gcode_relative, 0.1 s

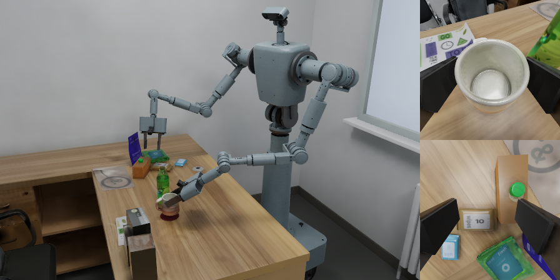R 566 -414 160, 18 18 -97, 73 -68 1, 73. L 684 80 90, 63 -52 -58, -63 -77 1, 78. Base. Camera 1309 1469 934, -49 -80 -34, -86 52 0

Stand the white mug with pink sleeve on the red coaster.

T1 G91 G1 X0.0 Y0.0 Z0.0 A0.0 B0.0 C0.0 S73.8
T2 G91 G1 X0.3 Y0.9 Z-0.4 A0.0 B0.0 C0.0 S70.4
M100 (base) 0.0 0.0 -0.1
